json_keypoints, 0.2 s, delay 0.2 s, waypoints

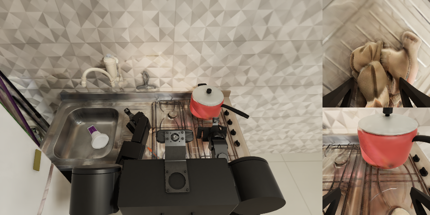R 440 -221 286, 94 2 -35, 2 -100 -2, 99. L 552 185 149, 40 17 -90, 67 -73 15, 65. Camera -188 34 1092, 69 0 -72, -1 -100 0
{"right": {"points": [328.0, -223.7, 328.1, 439.4, -161.5, 287.3, 441.3, -280.4, 284.6]}, "left": {"points": [504.5, 164.1, 257.0, 580.7, 154.0, 155.5, 523.9, 216.1, 142.4]}}

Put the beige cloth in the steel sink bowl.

{"left": {"points": [503.9, 164.3, 257.3, 586.7, 147.0, 157.2, 516.2, 223.7, 141.2]}}
